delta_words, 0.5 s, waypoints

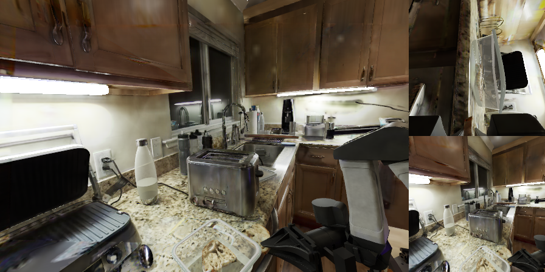R 147 385 396, -97 13 -19, -15 -98 9, 14. Camera 393, -1 18 98, 100 6 0

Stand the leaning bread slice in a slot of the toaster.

R right 1 up 9 near 4 tipaway 1 ccw 1 open 1
